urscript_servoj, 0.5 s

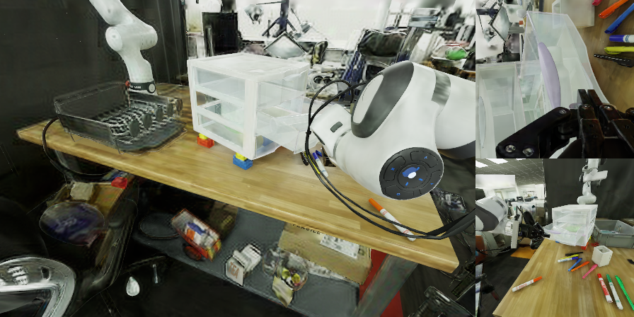R joints 32 21 -6 -141 -115 120 73, 556 75 172, 80 -50 -34, -29 18 -94, 0. Camera 180 530 445, 74 -39 -54, -46 -89 1
servoj([0.5668, 0.3739, -0.1079, -2.4566, -2.0153, 2.0941, 1.2656])
rq_move(255)

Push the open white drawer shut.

servoj([0.5245, 0.4974, -0.1099, -2.2359, -2.0051, 2.1657, 1.1756])
rq_move(254)
